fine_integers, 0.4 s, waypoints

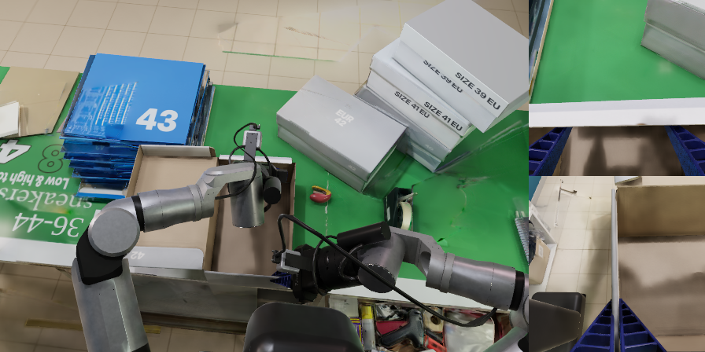R 282 15 100, -3 74 -67, 100 3 0, 7. L 573 89 99, 70 0 -71, 1 -100 1, 103. Camera 19 28 1030, 49 3 -87, 10 -100 2
28233,1506,9986,-16944,-17488,-7486,709,57313,8922,9894,29070,244,11854,10293

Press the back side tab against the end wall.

28233,1506,9987,-16934,-17503,-7462,0,54912,9444,11430,29136,318,12025,10335
